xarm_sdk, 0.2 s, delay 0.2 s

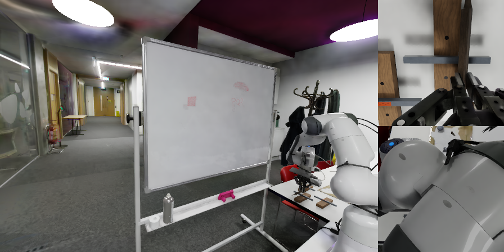R 457 388 57, 0 0 -100, 1 100 0, 11. Camera -859 -121 665, 49 86 -13, 87 -49 4
arm.set_servo_cartesian([456.8, 388.1, 56.6, -179.8, -0.2, 179.5])
arm.set_gripper_position(108)

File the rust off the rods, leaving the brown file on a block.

arm.set_servo_cartesian([453.2, 386.0, 58.2, -180.0, -0.4, 179.4])
arm.set_gripper_position(0)
